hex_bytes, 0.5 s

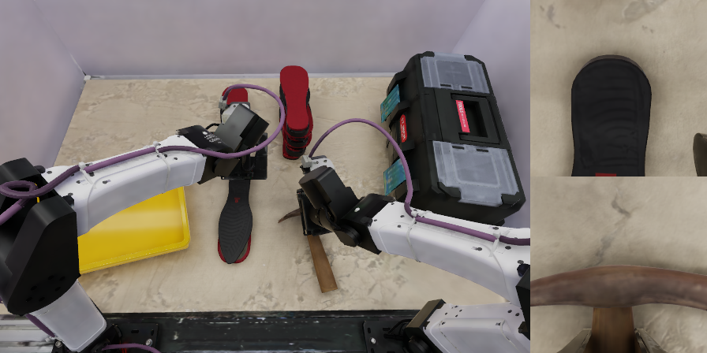R 105 659 249, -20 84 50, 97 8 24, 22. L -67 605 357, 0 80 59, 100 0 0, 89. Camera 694, 0 87 49, 100 0 0

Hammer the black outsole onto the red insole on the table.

8077FE7FF7FB8077FFFFF8137FE7FF8098157F700D
